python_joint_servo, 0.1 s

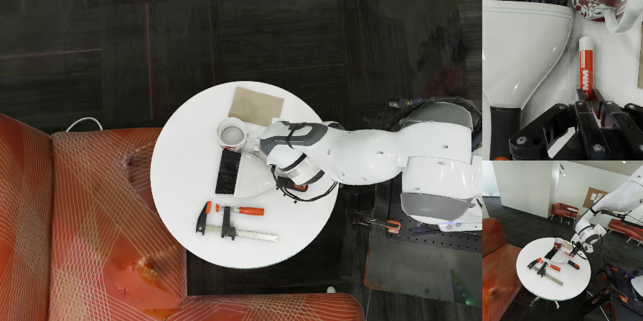R joints 2 37 -3 -124 123 177 56, 510 -90 20, 36 0 -93, 0 -100 1, 16. Camera 578 179 1422, 3 -16 -99, -99 -15 -1
arm.servo_j([0.031, 0.638, -0.059, -2.168, 2.139, 3.094, 0.975])
arm.gripper.move(0.016)

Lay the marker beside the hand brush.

arm.servo_j([0.044, 0.641, -0.080, -2.170, 2.169, 3.073, 0.947])
arm.gripper.move(0.036)
